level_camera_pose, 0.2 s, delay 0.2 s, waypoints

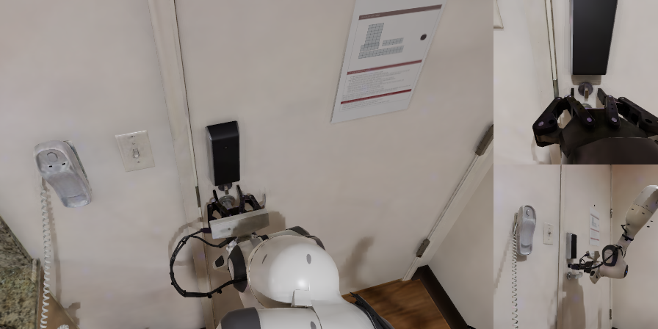R -53 833 683, -28 -1 96, 96 0 28, 59. Camera 950, 0 73 68, 100 0 0
R487708421472499596596500528059

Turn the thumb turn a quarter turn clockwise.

R487708421472500596596504528000
